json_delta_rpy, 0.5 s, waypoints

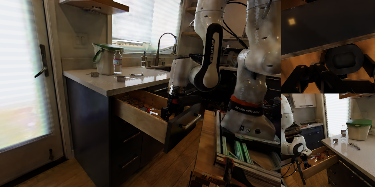R 298 93 -141, 0 0 -100, 49 87 0, 63. Camera 155 746 231, 44 -84 -32, -87 -48 7

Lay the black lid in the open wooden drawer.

{"arm": {"position": {"x": 0.1, "y": -0.4, "z": 0.3}, "rotation": {"roll": -0.2, "pitch": -0.2, "yaw": -0.4}, "grip": 0.92}}
